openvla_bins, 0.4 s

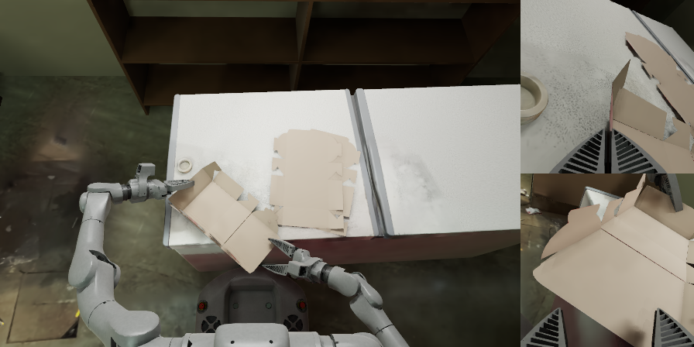R 33 298 1281, -76 -15 63, 21 -98 3, 89. L -274 37 1342, 80 -11 59, 60 24 -76, 3. Camera 1304, 2 -40 -92

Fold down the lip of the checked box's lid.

118 118 130 101 106 137 190 128 128 128 128 128 128 0
